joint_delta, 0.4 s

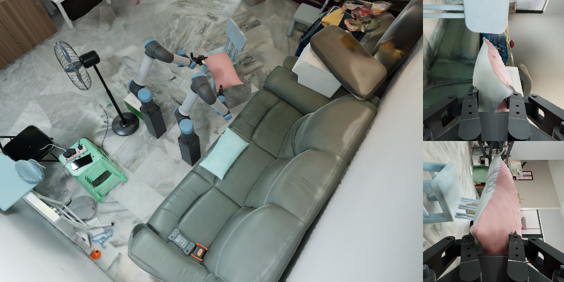R joints -209 -64 127 -63 23 90, 577 -161 560, 79 61 0, 0 0 100, 30. L joints -187 -50 97 -48 123 90, 743 157 569, 77 -64 1, -1 1 100, 30. Camera -780 -1187 2771, 34 29 -89, 64 -77 0

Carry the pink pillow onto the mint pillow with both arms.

R448471531497470500470 L468490506508489499470
